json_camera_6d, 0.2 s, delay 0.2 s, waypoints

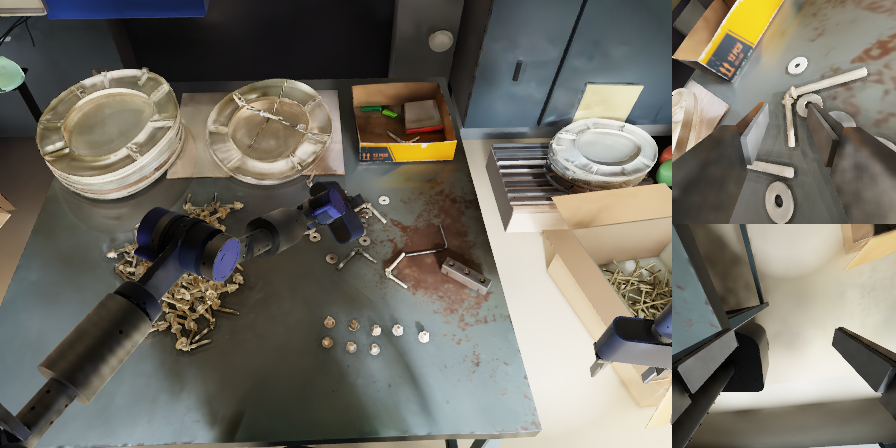R 549 288 1015, -1 63 78, 99 10 -8, 90. L 58 -46 1398, 42 -12 90, 49 86 -12, 36. Camera 1086, 0 -63 -77
{"right": {"position": [0.549, 0.288, 1.015], "rotation": [0.129, -0.770, 0.624, 0.992, 0.105, -0.076], "gripper": 0.090}, "left": {"position": [0.058, -0.046, 1.398], "rotation": [0.761, -0.491, -0.423, 0.491, 0.863, -0.119], "gripper": 0.036}}

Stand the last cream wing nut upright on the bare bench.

{"right": {"position": [0.549, 0.289, 1.015], "rotation": [0.130, -0.770, 0.624, 0.991, 0.106, -0.077], "gripper": 0.090}, "left": {"position": [0.046, -0.057, 1.376], "rotation": [0.673, -0.616, -0.410, 0.624, 0.770, -0.133], "gripper": 0.035}}
